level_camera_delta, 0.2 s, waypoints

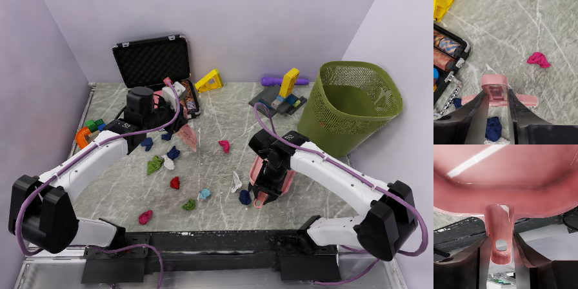R 157 735 250, -4 100 -6, 88 1 -47, 26. L -98 642 492, 63 43 65, 72 0 -70, 22. Camera 858, 2 86 52, 100 -2 0

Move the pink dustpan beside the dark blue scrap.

R491500481500469499474 L500500500500500500478
